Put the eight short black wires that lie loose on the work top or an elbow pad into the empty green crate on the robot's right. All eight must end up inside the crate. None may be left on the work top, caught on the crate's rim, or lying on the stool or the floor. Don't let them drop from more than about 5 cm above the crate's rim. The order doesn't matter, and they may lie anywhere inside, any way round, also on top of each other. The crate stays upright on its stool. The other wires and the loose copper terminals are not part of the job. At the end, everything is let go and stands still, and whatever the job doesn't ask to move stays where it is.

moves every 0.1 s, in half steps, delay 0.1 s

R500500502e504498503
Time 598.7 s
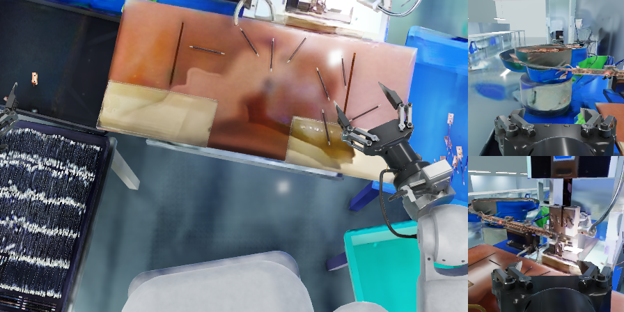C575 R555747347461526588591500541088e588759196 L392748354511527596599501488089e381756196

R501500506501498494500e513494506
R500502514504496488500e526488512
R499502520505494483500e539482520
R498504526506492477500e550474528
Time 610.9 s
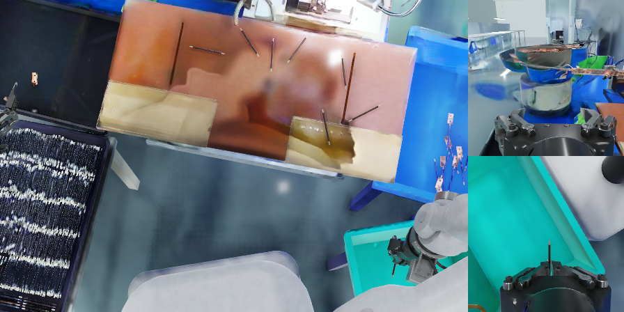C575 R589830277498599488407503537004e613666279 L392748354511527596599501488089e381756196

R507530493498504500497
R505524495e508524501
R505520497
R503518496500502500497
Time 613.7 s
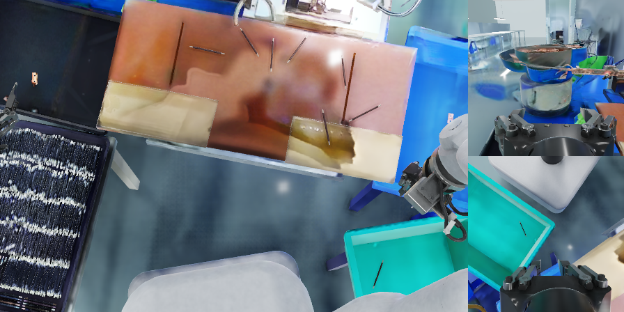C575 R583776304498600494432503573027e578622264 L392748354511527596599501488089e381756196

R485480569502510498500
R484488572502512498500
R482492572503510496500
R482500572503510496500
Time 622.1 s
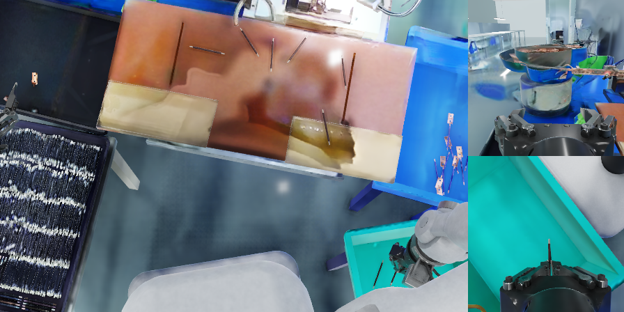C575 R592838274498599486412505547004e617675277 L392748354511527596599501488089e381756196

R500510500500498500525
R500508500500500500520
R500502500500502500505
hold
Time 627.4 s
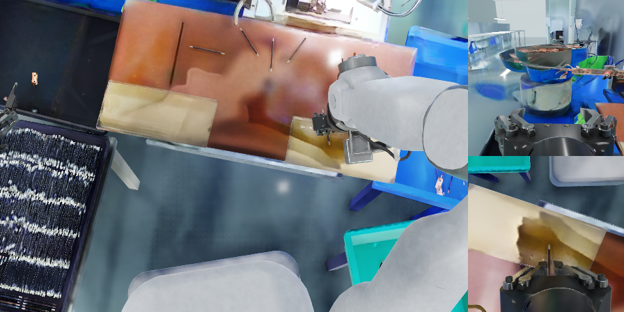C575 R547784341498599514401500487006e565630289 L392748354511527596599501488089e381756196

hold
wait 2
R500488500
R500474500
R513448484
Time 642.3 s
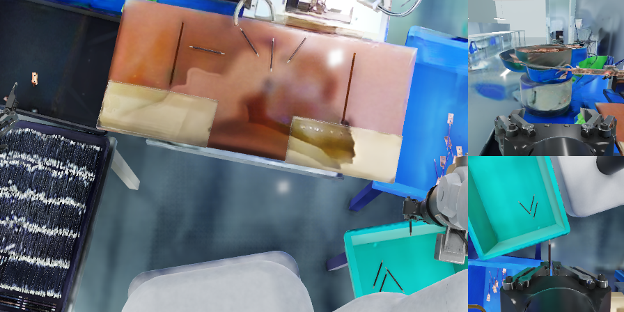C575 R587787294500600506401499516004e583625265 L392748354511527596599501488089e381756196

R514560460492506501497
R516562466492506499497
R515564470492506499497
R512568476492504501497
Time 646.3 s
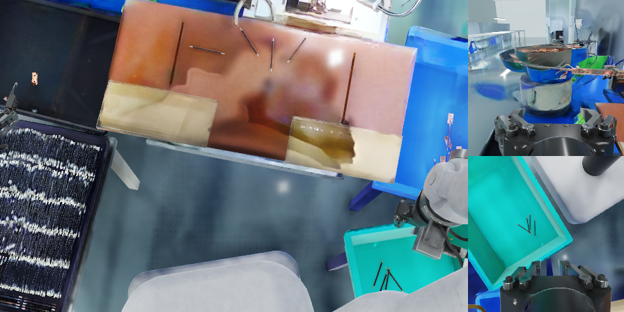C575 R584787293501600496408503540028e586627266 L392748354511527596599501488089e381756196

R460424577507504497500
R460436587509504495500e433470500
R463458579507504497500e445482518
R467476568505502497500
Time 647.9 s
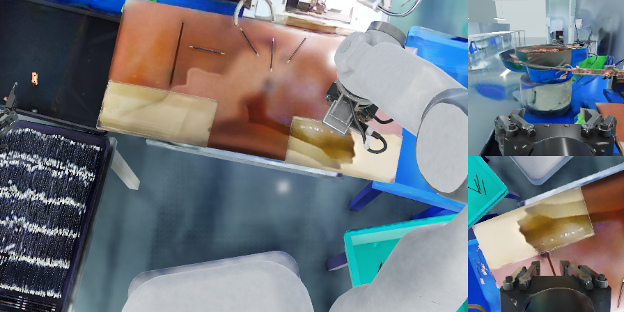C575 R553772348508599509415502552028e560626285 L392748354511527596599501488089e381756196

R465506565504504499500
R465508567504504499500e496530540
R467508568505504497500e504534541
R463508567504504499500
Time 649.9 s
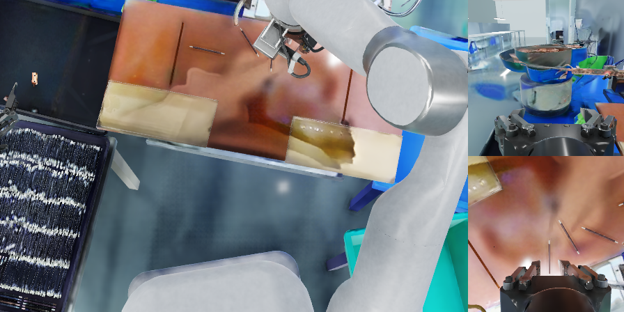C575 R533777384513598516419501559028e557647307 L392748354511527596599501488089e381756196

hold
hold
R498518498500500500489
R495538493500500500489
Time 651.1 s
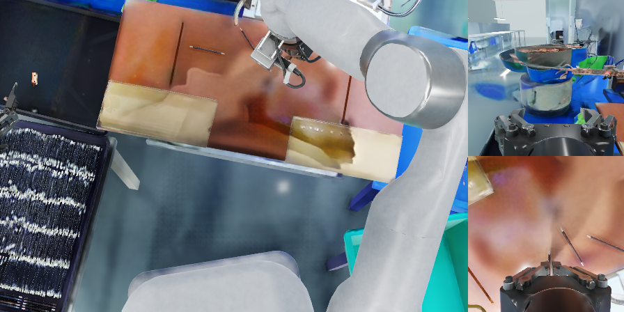C575 R532785383513598517420500559003e558652311 L392748354511527596599501488089e381756196

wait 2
R498488500
R500474500
R509446481
R520428461
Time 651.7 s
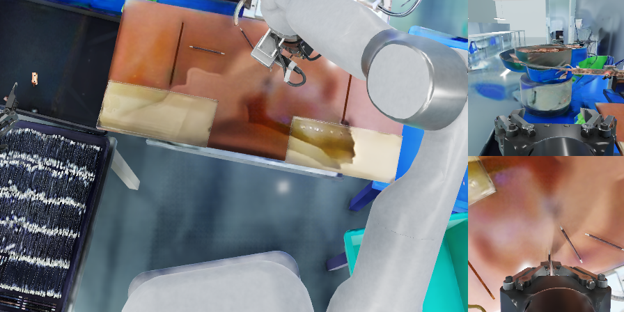C575 R533780382513598517419500559003e559650309 L392748354511527596599501488089e381756196

R515452470
R504488486
R501504492
R503502496
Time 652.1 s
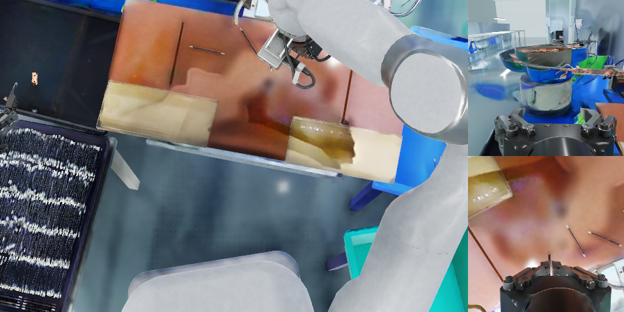C575 R535774379513598518419500559003e563644304 L392748354511527596599501488089e381756196

R503500496
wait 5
R514500474498498502498
R529498448
R537498435496496501498
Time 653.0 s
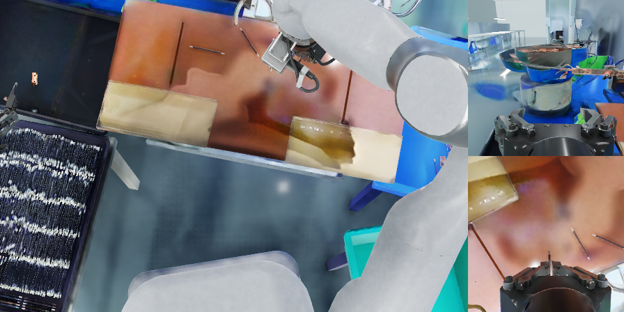C575 R538774374512598516419500559003e566643301 L392748354511527596599501488089e381756196

R533498434494496501498
R532498436494496501498
R532498436496496501498
R533498434495496503498
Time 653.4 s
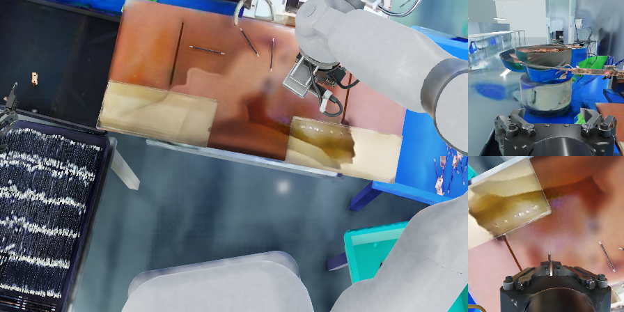C575 R545774361511599513418502557003e574639294 L392748354511527596599501488089e381756196

R533500434495496503498
R532498436
R533498434496496501498
R533498434496496501498
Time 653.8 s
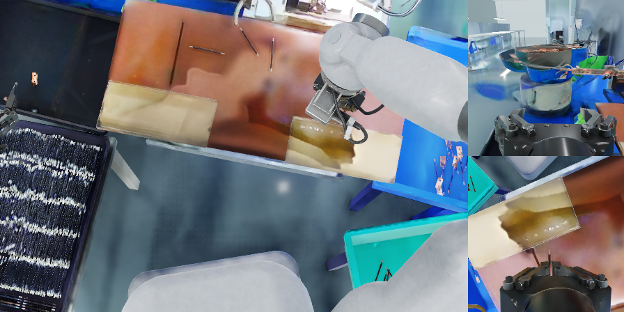C575 R552773347509599510416502555003e583636285 L392748354511527596599501488089e381756196

R532498436495496503498
R533498434495496503498
R532498436498496502498
R530498436496496501498
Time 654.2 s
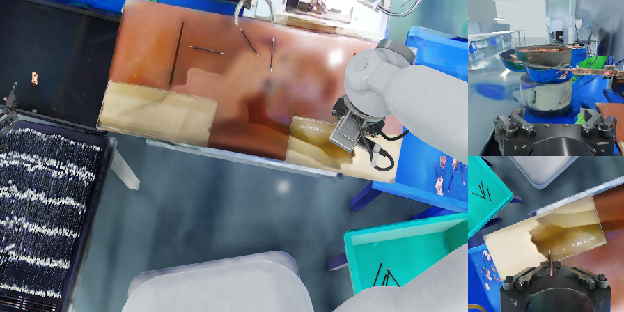C575 R559773335508599508415502552003e591635274 L392748354511527596599501488089e381756196

R531498434495496503498
R534496439496496501498
R532500436496496501498
R532502436498496502498
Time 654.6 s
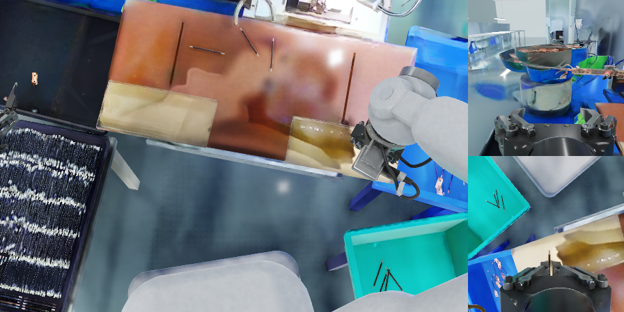C575 R566773322506600504413503550003e597634263 L392748354511527596599501488089e381756196

R530506436497498504498
R530512438495498503498
R532518438495496503498
R532518438495496503498
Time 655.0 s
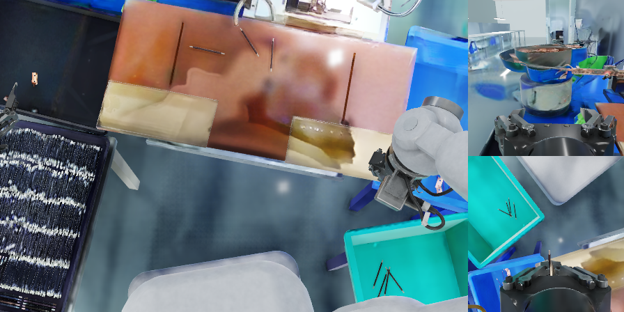C575 R573775309504600502412503547003e601634252 L392748354511527596599501488089e381756196

R529526442
R529534444496498501498
R525538443496496501498
R524542449496496501498
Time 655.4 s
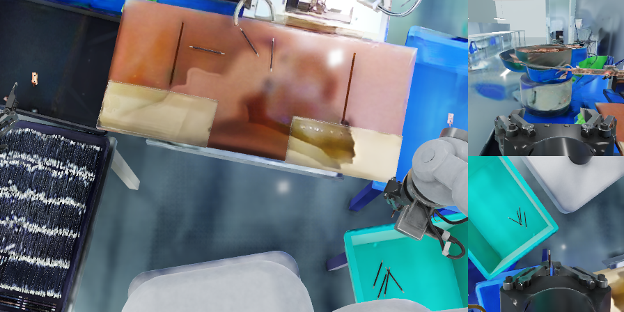C575 R580781297503600499411503545003e603636247 L392748354511527596599501488089e381756196

R522550453495498503498
R523552455495498503498
R523556459494498501498
R522560465496498501498
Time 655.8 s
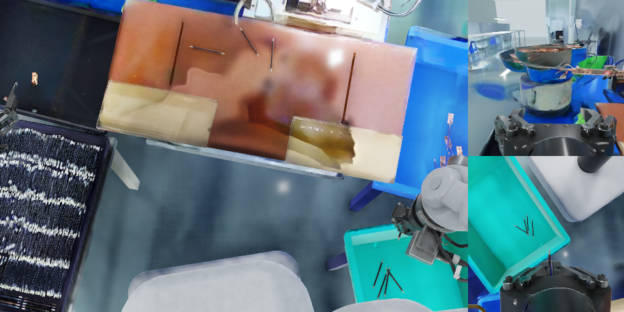C575 R583790289502600497410503543003e607639248 L392748354511527596599501488089e381756196

R519562469496498501498
R519564469496498501498
R517566472496496501498
R517566472496496501498
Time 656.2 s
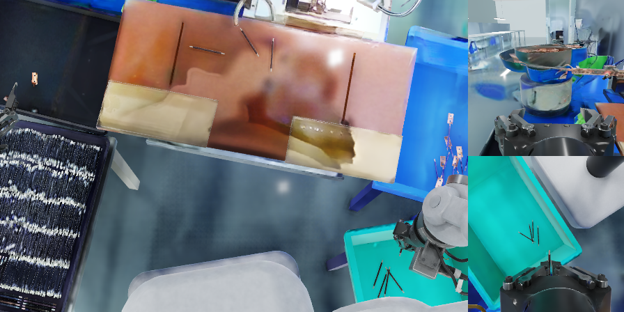C575 R587803283501600494409503541003e612648253 L392748354511527596599501488089e381756196

R516566474496498501498
R518566475496498501498
R518566475496498501498
R520566475496498501498
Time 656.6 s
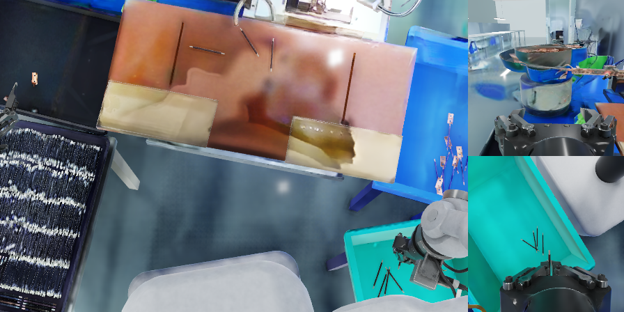C575 R589818277499600490408503538003e619661257 L392748354511527596599501488089e381756196

R520566475496498501498
R520558479496498501498
R514540488
R511532492
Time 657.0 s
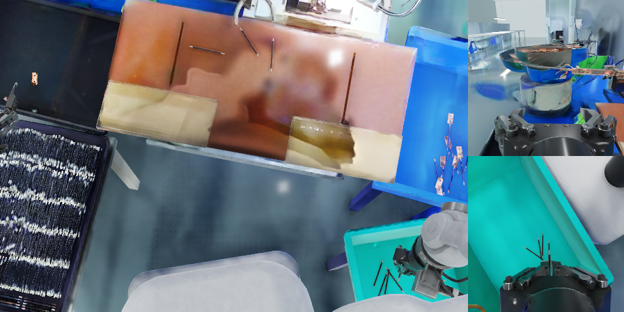C575 R592829272498599487407503537003e623671258 L392748354511527596599501488089e381756196

R509530493500498500498
R507528491
R507522495
R507518497
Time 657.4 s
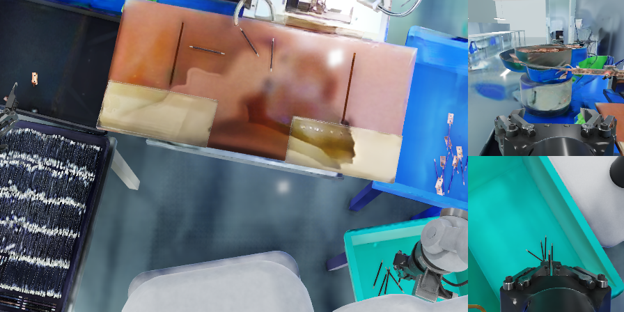C575 R593834270498599487407503536003e625676257 L392748354511527596599501488089e381756196

R507516497
R507514497
R505514497500498500498
R506514499500498500526
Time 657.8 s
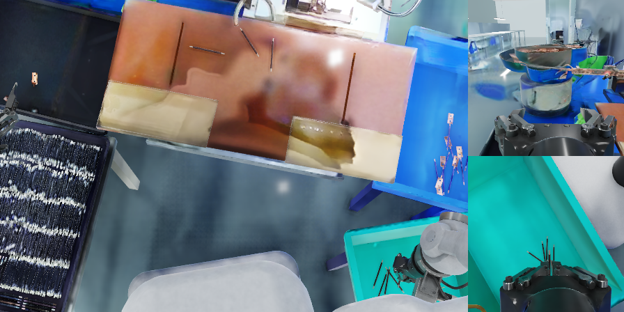C575 R594837269498599487407503536003e625679257 L392748354511527596599501488089e381756196

R504512499500500500526
R504506501500500500520
R502502502500500500505
R503500505
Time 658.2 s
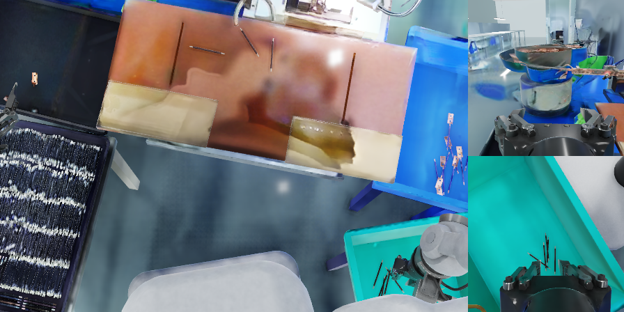C575 R594839268498599486407503536028e626681256 L392748354511527596599501488089e381756196

hold
hold
R494476515
R484450526
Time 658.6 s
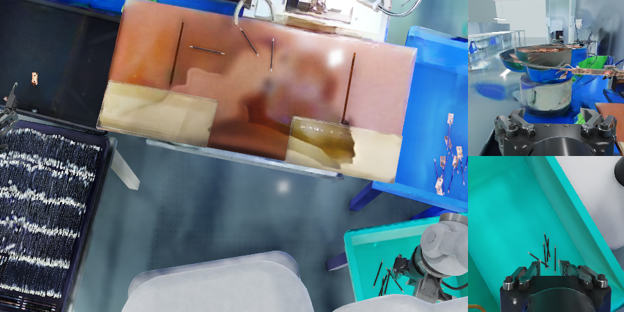C575 R594838269498599486407503536028e625679257 L392748354511527596599501488089e381756196

R473420544504496499500
R466404551506494499500
R461396555508492499500
R461396553508492499500
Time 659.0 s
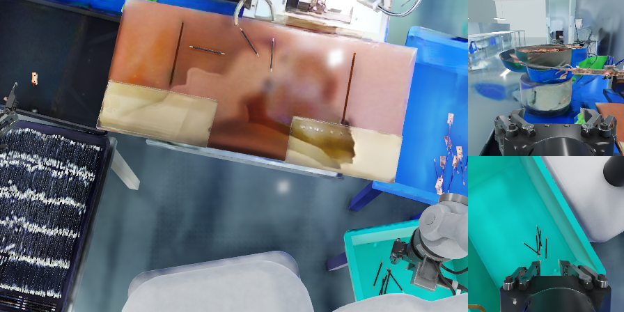C575 R589819279499599489406503534028e619663259 L392748354511527596599501488089e381756196

R461398553508492499500
R463398555508494499500
R463398553508494499500
R467398556508492499500
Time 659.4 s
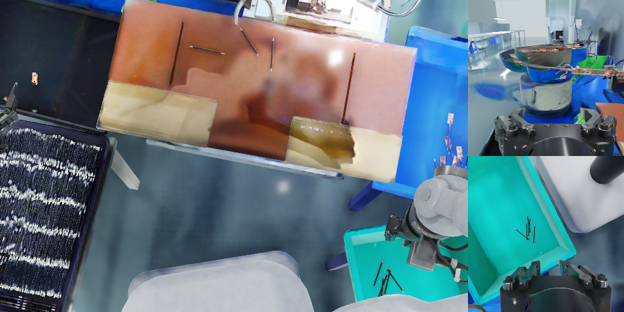C575 R581798289500600494405502530028e609645256 L392748354511527596599501488089e381756196

R462402561508492499500
R461408569511494498500
R454418576509494497500
R451426581508492499500
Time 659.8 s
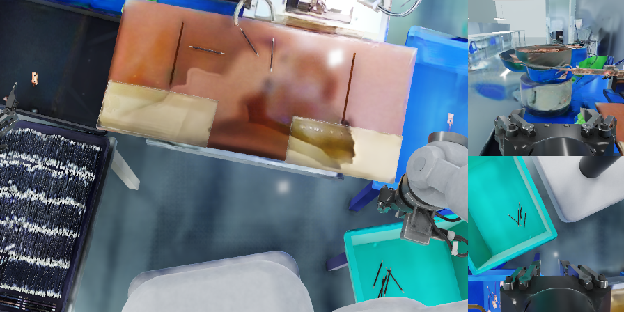C575 R574781300501600499404501527028e601635252 L392748354511527596599501488089e381756196

R457448578508492499500
R465468567507496497500
R464476559504496499500
R464482563506496499500
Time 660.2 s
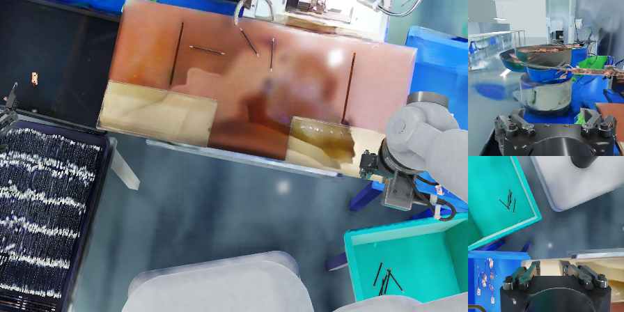C575 R564771316501600504403500523028e595631258 L392748354511527596599501488089e381756196

R465490565506496499500
R466494563
R464498563504498499500e461496557
R463502565507496497500e458498558
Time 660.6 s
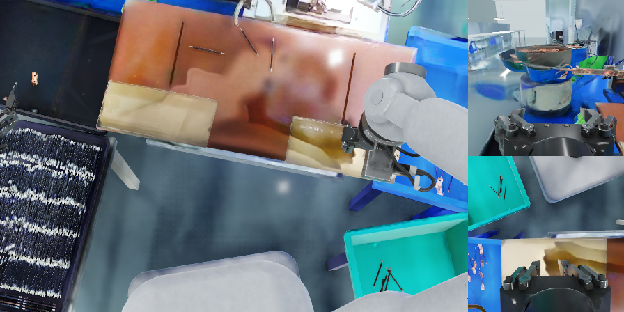C575 R557769327501600506402500521028e591630266 L392748354511527596599501488089e381756196

R464506563504496499500
R461506565504496499500
R461508567504496499500
R461508565504496499500
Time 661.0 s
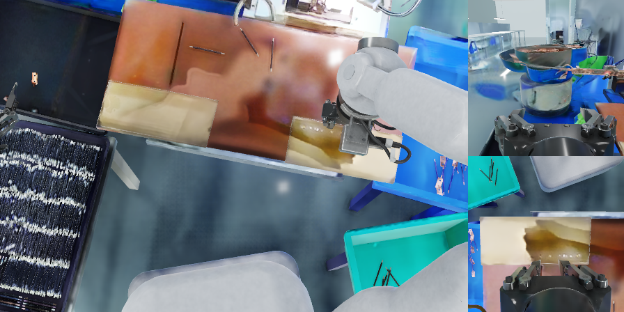C575 R549771339502600509402500518028e583631278 L392748354511527596599501488089e381756196

R463508565506498499500
R461508565506498501500
R462508563504496501500
R461508565504496499500
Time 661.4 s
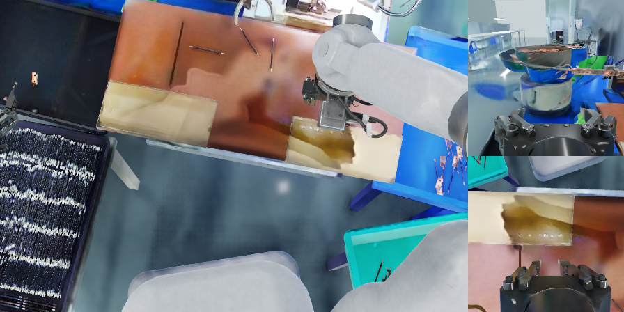C575 R541773353502599513401500515028e575634288 L392748354511527596599501488089e381756196

R459508566506498499500
R459508564506498499500
R461508565506496499500
R459508564504496501500
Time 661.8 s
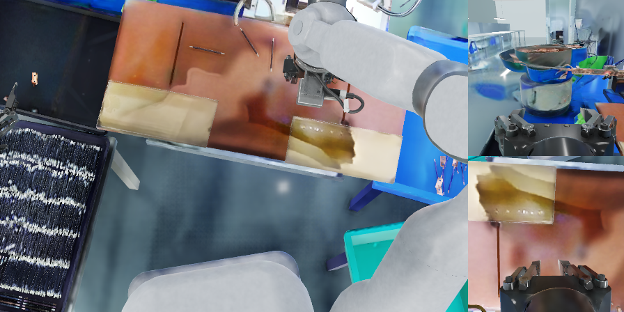C575 R533774366503599517401501513028e567638296 L392748354511527596599501488089e381756196

R462508561504496501500
R477502541
R481502533
R478504535502500498500
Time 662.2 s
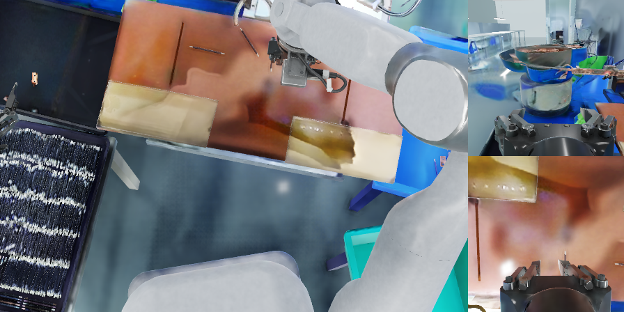C575 R528775374502598518401500512028e562641302 L392748354511527596599501488089e381756196

R476506535504498499500
R483504530e499520516
R488502524e506520513
R489502520
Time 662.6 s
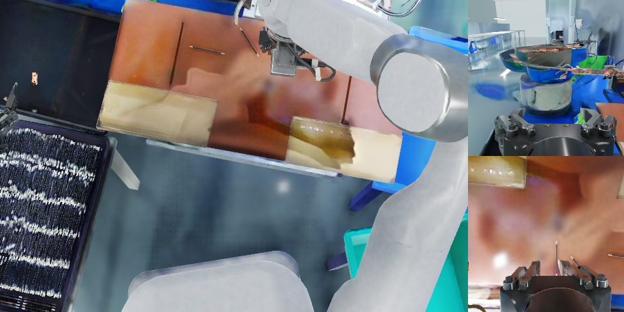C575 R524776380503598520401501511028e559645305 L392748354511527596599501488089e381756196

R489502517
R492502515502498500500
R494500509
R495500507
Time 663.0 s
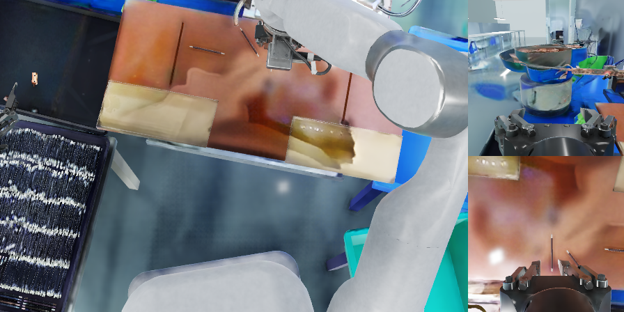C575 R522776383502598520401500510028e559646307 L392748354511527596599501488089e381756196

R490502511e509514507
R490502511e511516508
R495502507
R499500504
